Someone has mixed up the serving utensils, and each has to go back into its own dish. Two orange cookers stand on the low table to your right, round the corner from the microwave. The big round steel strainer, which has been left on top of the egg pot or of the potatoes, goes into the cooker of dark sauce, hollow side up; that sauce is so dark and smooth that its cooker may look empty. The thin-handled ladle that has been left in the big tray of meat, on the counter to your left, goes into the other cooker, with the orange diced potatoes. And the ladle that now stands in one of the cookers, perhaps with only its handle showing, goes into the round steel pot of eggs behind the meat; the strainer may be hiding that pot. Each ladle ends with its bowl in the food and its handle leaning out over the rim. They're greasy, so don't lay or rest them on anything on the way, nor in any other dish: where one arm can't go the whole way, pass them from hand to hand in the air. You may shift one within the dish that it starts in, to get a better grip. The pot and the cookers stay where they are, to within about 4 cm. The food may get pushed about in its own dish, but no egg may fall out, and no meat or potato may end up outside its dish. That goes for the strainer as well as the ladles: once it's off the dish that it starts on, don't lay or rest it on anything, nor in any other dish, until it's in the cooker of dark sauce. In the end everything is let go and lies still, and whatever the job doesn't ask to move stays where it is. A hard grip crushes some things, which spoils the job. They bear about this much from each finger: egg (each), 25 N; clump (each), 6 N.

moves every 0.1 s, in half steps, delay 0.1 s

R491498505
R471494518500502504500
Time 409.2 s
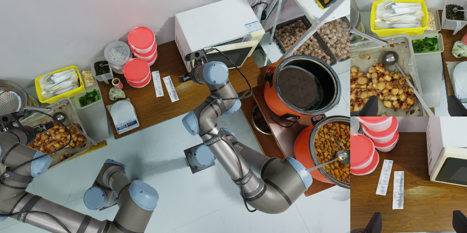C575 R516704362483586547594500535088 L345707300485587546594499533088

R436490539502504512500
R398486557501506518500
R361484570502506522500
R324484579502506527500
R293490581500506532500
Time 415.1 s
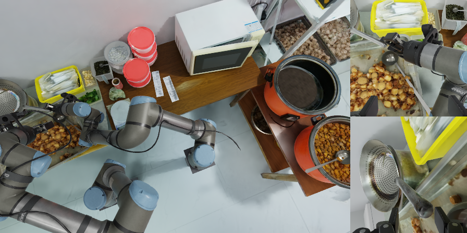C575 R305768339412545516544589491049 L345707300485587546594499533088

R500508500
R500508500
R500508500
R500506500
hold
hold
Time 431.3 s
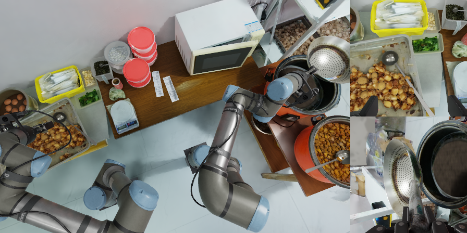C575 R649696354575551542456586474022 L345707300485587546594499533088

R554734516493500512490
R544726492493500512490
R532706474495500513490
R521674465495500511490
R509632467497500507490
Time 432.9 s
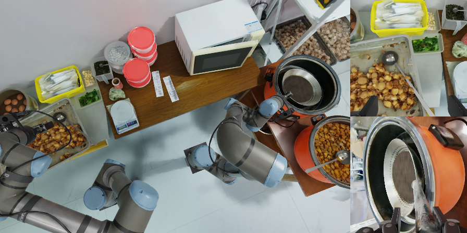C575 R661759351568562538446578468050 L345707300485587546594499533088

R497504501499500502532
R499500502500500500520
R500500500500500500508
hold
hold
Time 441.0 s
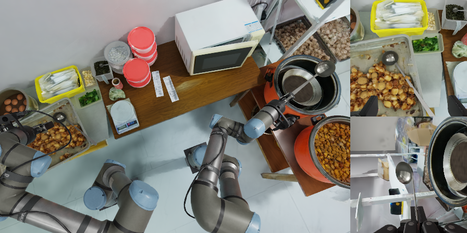C575 R633707341573526563479597484004 L345707300485587546594499533088

R255476673500414500497
R235476643500414500497
R221476609500414500497
R218476574502416501497
R221476540503418499497
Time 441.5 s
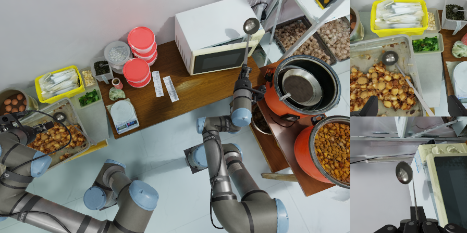C575 R576703375519526595493596474004 L345707300485587546594499533088

R236476510503422499497
R255478481503426499497
R282480462502432501497
R310482447502438501497
R342484443502448501497
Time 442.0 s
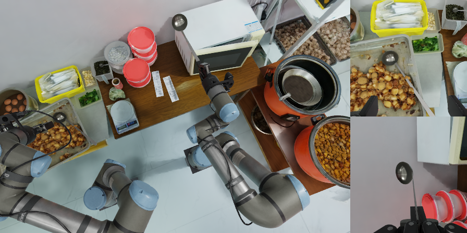C575 R521699375463525590508597476004 L345707300485587546594499533088

R376486444502458501497
R410488456502470501497
R447494471502480501497
R478494486502492501497
R495496496
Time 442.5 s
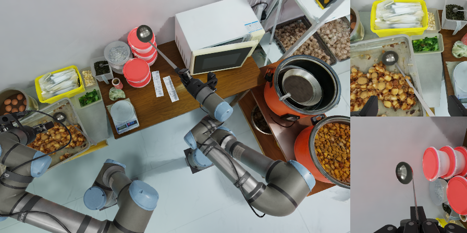C575 R498696365440524577514597481004 L345707300485587546594499533088

hold
hold
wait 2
R493496501
R473488508498496499497
R442476519498490499497
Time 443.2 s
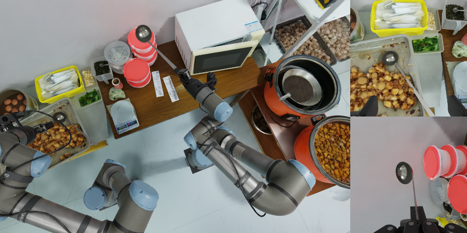C575 R496696365440524577514597481004 L345707300485587546594499533088

R407464531497484497497
R373458536497480497497
R339456539497478497497
R306464541495474496497
R277470537496472494497
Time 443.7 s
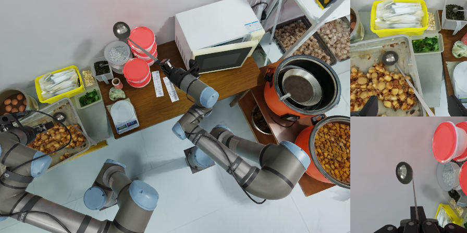C575 R472688372431527568518596480004 L345707300485587546594499533088

R253482527496470494497
R228500513496468494497
R213520498496466494497
R202540478496466494497
R201560458496466494497
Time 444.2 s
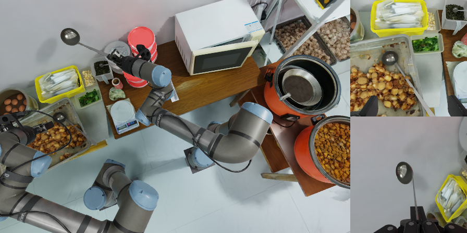C575 R414687376419532548527595483004 L345707300485587546594499533088

R208580437496466494497
R222596419497468492497
R244610402499470493497
R269614393498472495497
R300616393498474495497
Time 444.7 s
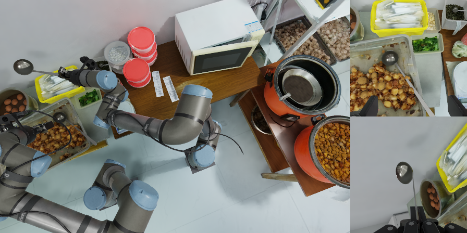C575 R351706359411537526536593488004 L345707300485587546594499533088

R332606398498478495497
R368594411500482496497
R404574428499486497497
R443548455500492500497
R476520479
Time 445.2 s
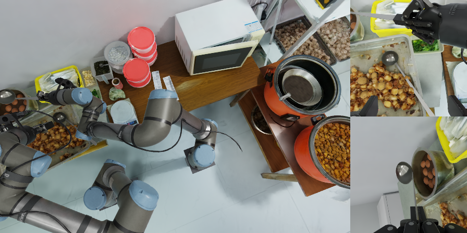C575 R320727339409540512540591493004 L345707300485587546594499533088

R493506495
hold
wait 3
R478520502
R429566503499506497497
R377628503499510497497
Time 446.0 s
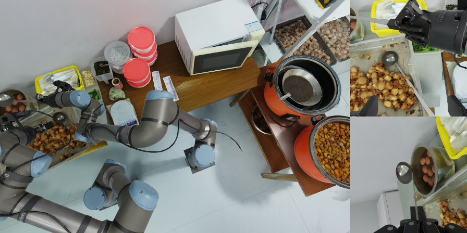C575 R315730338409540512540592493004 L345707300485587546594499533088

R353676500499514497497
R368686495500512500497
R412640494500508500497
R460572497
R492518499
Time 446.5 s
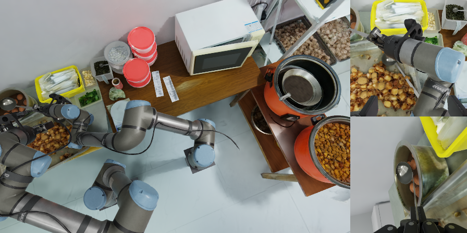C575 R290763337411541519540591490004 L345707300485587546594499533088

hold
hold
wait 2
R500500500500500500540
R500498500500500500540
R500498500500500500540
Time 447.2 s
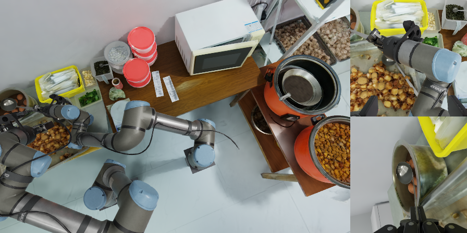C575 R289764337411541519540591490010 L345707300485587546594499533088

R500498500500500500540
R500498500500500500540
R500498500500500500540
R500500500500500500535
R500498500500500500522
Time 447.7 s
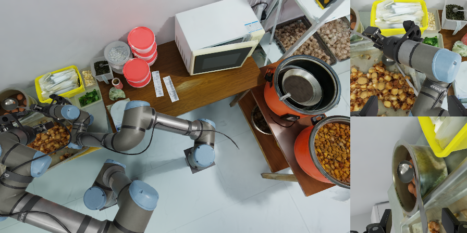C575 R289764337411541519540591490072 L345707300485587546594499533088

R500498500500500500510
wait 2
R504498500
R515494495498496499500
R532490490496492498500
R553486483496488500500
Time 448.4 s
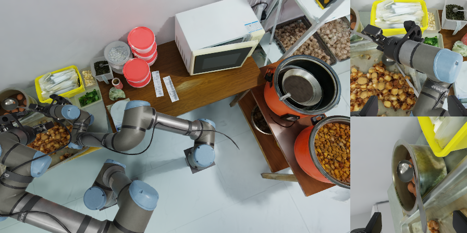C575 R291764336411542516541591489088 L345707300485587546594499533088

R573482481496486500500
R594478472495482502500
R613474467493480501500
R632472459493478501500
R647472453491478501500
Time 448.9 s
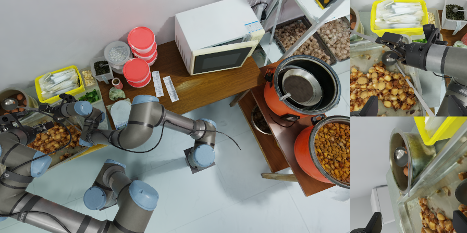C575 R310759330409542504541591491088 L345707300485587546594499533088

R661472446491476501500
R670474441490476502500
R678476437492476503500
R678480435492478503500
R674484436493478501500
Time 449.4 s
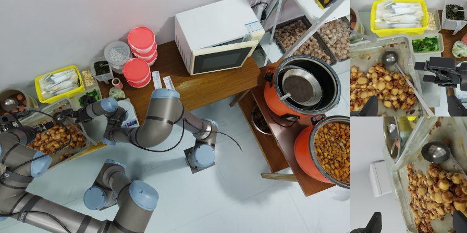C575 R347754317410540484542591492088 L345707300485587546594499533088

R663486440493480501500
R646488446494482504500
R623490454494486504500
R593494463497490503500
R559498477497494501500
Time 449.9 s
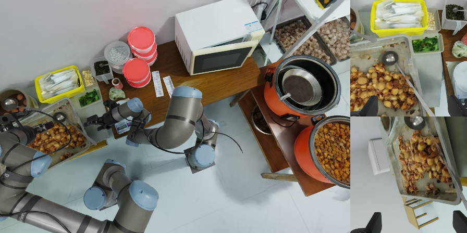C575 R382751304412537469541591493088 L345707300485587546594499533088

R526500489
R507502499
hold
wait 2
R487520495506500500500
R456568475517500505500
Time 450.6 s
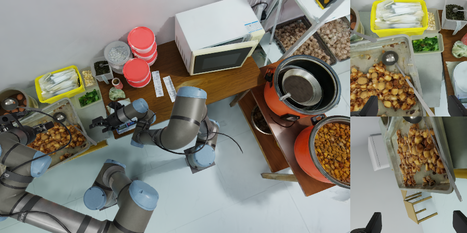C575 R385751302412536468540591494088 L345707300485587546594499533088

R424630449531498509500
R413668429538498513500
R431666426536498513500
R458622444527500509500
R484562472514500504500
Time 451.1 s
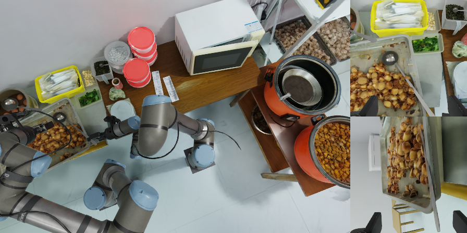C575 R371778291410536476533593515088 L345707300485587546594499533088

R494518493
hold
hold
R500504500
R500504500
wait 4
R500500500500500500460
R500500500500500500460
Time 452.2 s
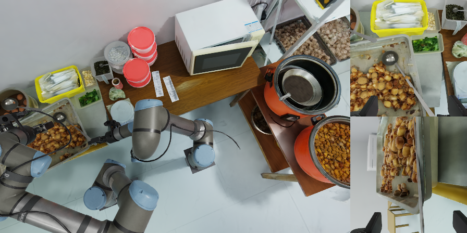C575 R369783288409536477532593519088 L345707300485587546594499533088

R500500500500500500460
R500500500500500500460
R500500500500500500460
R500500500500500500460
R500500500500500500464
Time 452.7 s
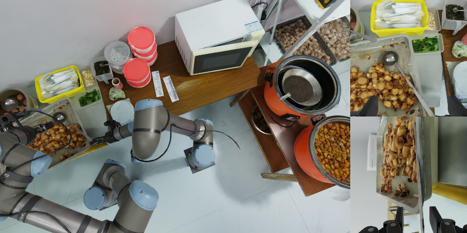C575 R369783288409536477532593519029 L345707300485587546594499533088

R500500500500500500480
R500500500500500500493
hold
hold
R504482506497500503500
R515436526488498508497
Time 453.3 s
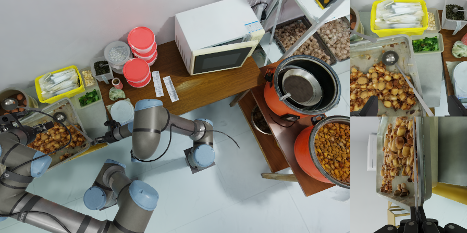C575 R370783289409536477532593519004 L345707300485587546594499533088

R538370550480494518497
R566310571474490526497
R595282574473488530497
R618280571475486529497
R629302555483484525497
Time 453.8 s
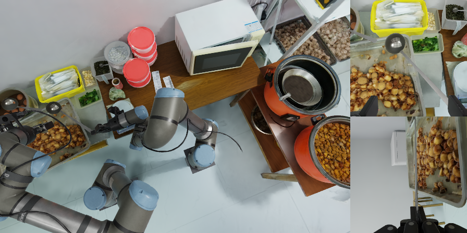C575 R385746302407514466514599502004 L345707300485587546594499533088

R620344539490486520497
R585400520495490513497
R543454507498496506497
R511486500
R503494499
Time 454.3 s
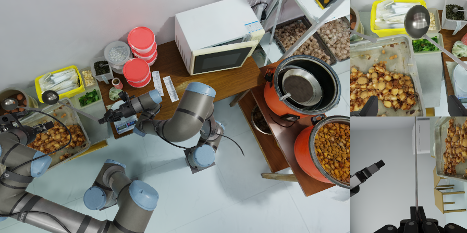C575 R401725308409504459505600498004 L345707300485587546594499533088

R501496498
R501496498
R501496498
hold
hold
hold
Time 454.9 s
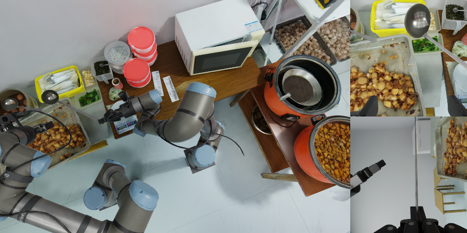C575 R401724307409504459505600498004 L345707300485587546594499533088

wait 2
R505496509500502500497
R519484534498508499497
R539466573497518497497
R565450609495528496497
R596436635496538494497
R625428652494544493497
R658420657492552492497
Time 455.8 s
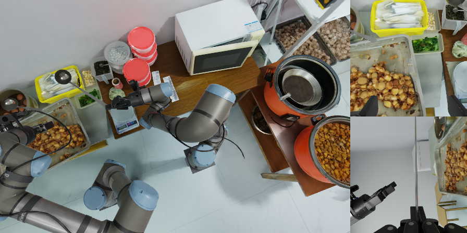C575 R417713331402506480508600494004 L345707300485587546594499533088

R686420653492556494497
R712422636492560494497
R731426615490562494497
R744434586487566495497
R747444557486566496497
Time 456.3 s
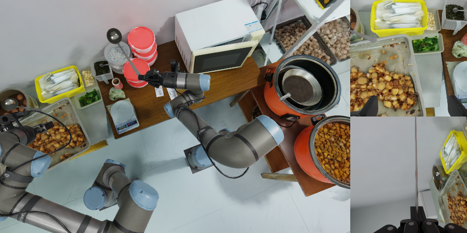C575 R459698358403511520508598484004 L345707300485587546594499533088

R743458525488566497497
R728468497488562497497
R708478474490560498497
R684486457489556500497
R658496449491550501497
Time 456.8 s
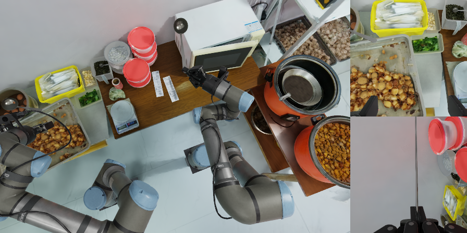C575 R514689359427517566498596472004 L345707300485587546594499533088

R628502447491544501497
R600506453493536501497
R571506460495528502497
R543504475497516501497
R518502488497506501497
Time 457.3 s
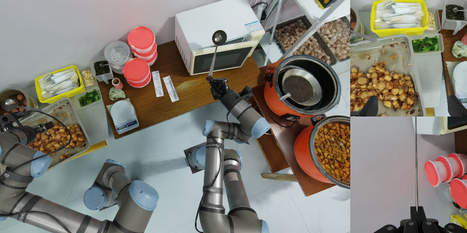C575 R535690350445520581489595469004 L345707300485587546594499533088

R505500498
hold
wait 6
R508502506500504500497
R531504519501510498497
R565508536503520499497
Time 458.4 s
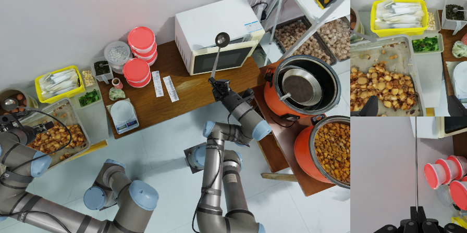C575 R537690350448521583488594469004 L345707300485587546594499533088

R607514549503530499497
R645522553503540499497
R683530550501548498497
R715542535501556498497
R745552509503560499497
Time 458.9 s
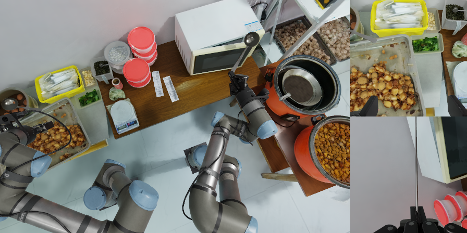C575 R566694360472520594481595474004 L345707300485587546594499533088

R765564478503564499497
R776574441501566498497
R770584402501566498497
R758592364502566496497
R732596337502564496497
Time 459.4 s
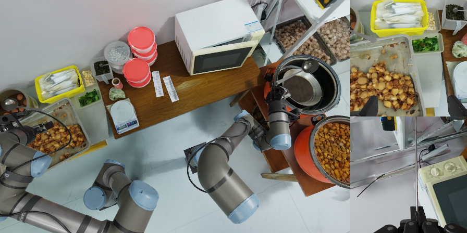C575 R625710349522519596473595487004 L345707300485587546594499533088

R703596318502560496497
R667592312501554498497
R631584320501546498497
R594572342500538500497
R562556376499530497497
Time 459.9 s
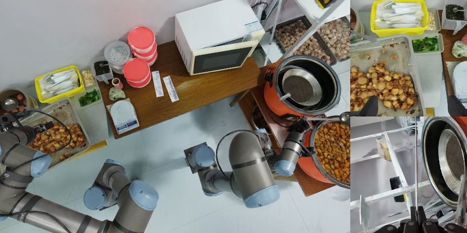C575 R665730310560517578472596500004 L345707300485587546594499533088

R535534421498518499497
R514514467501508498497
R504504491
hold
hold
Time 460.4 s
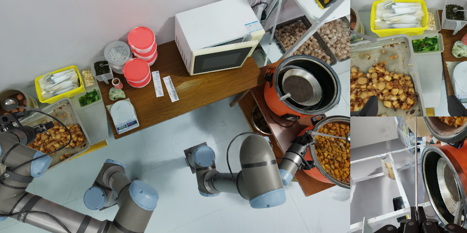C575 R672736296568517571473596503004 L345707300485587546594499533088

hold
R509510504498502499497
R536536508498510499497
R567572517498518499497
R590606524498526499497
R593626528498530499497
R584636526499532497497
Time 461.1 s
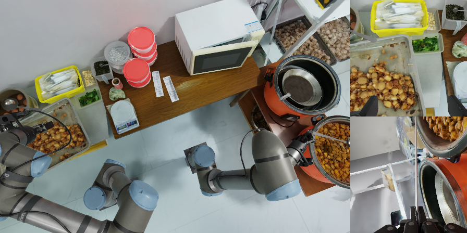C575 R684750299576517562474596505004 L345707300485587546594499533088

R564630522501530498497
R542610518501524498497
R521572511500516500497
R509534504500506500497
R502508501
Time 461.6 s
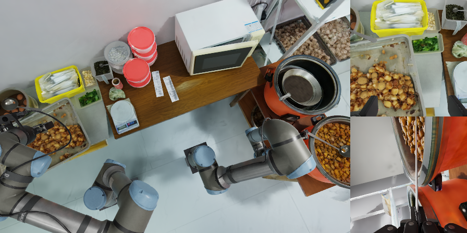C575 R695773303587516547477597510004 L345707300485587546594499533088

hold
hold
hold
R500500500500500500540
R500500500500500500540
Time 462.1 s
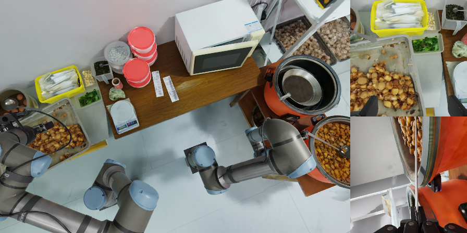C575 R695774303587516547477597510004 L345707300485587546594499533088

R500500500500500500540
R500500500500500500540
R500500500500500500540
R500500500500500500540
R500500500500500500535
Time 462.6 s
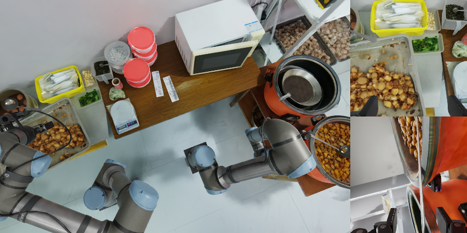C575 R695774303587516547477597510059 L345707300485587546594499533088

R500500500500500500522
R500500500500500500510
hold
hold
R477490488
R428472459
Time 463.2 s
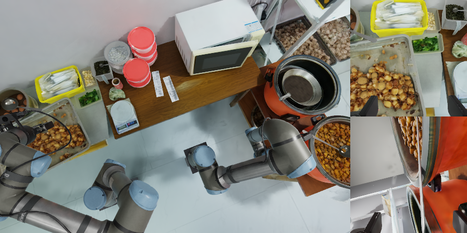C575 R695774303587516547477597510088 L345707300485587546594499533088

R380452435
R385452437
R436470467
R482488490
R500494500
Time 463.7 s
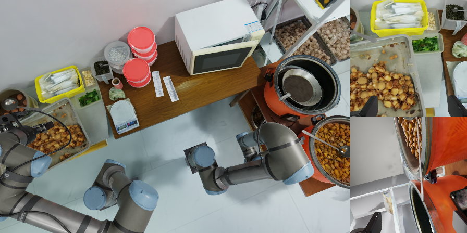C575 R677767293587517547476597510088 L345707300485587546594499533088

R500494500
R500496500
hold
hold
hold
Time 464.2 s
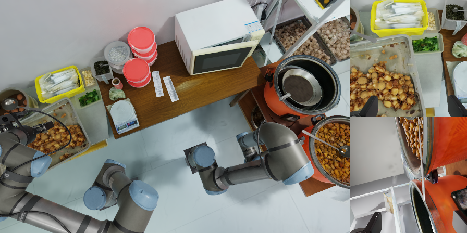C575 R677767293587516547477597510088 L345707300485587546594499533088

hold
hold
hold
hold
hold
